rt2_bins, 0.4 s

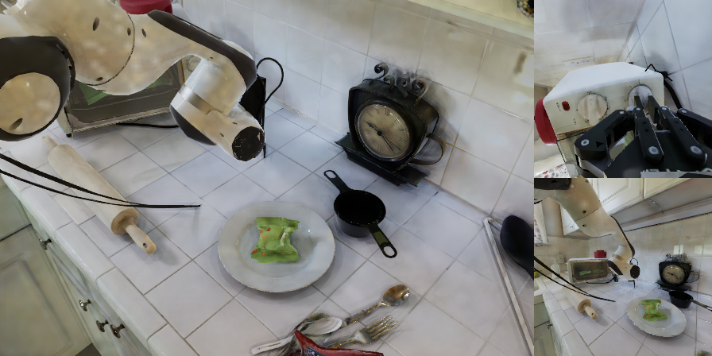R 790 148 70, 49 84 -24, -25 -14 -96, 14. Camera 124 -555 659, 59 45 -67, 60 -80 0

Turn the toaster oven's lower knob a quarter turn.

0 128 128 128 128 128 127 174
